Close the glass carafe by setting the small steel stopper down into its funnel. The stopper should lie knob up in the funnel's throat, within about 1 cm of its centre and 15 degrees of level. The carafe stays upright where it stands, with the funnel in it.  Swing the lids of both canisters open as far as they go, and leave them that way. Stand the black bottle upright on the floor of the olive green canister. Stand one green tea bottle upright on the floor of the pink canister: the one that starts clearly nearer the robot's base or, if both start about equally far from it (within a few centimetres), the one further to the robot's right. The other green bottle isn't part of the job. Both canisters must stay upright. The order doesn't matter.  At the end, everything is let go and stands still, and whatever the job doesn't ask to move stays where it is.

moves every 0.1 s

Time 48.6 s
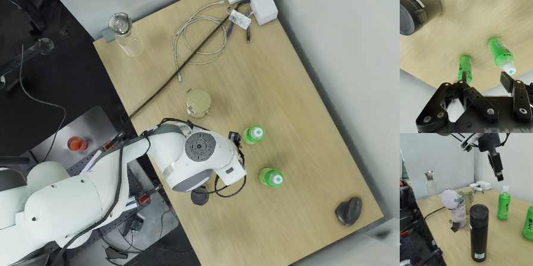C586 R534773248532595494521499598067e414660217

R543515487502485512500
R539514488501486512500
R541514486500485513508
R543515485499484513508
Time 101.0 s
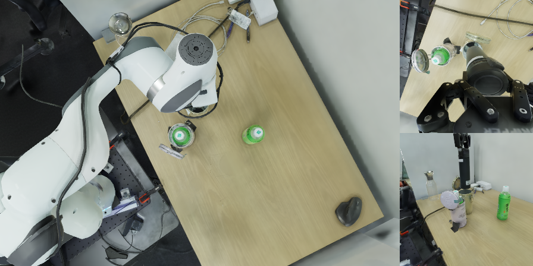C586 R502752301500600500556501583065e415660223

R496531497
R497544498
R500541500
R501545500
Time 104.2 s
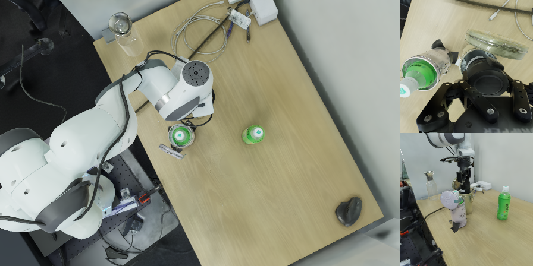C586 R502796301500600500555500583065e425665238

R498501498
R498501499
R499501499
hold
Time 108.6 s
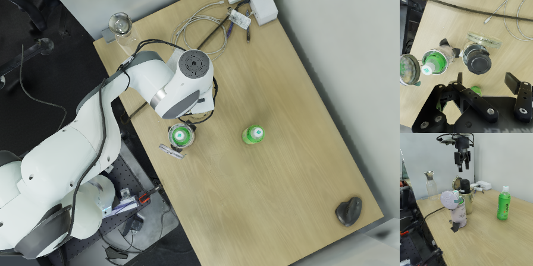C586 R501773301500600500556500583080e417661227

hold
hold
hold
hold
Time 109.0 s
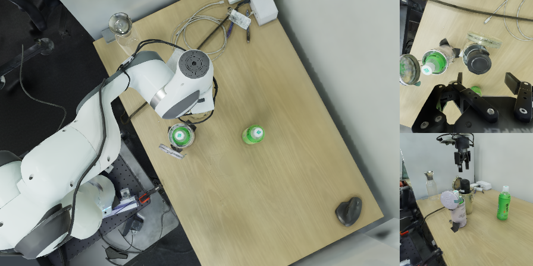C586 R501773301500600500556500583080e417661227

done
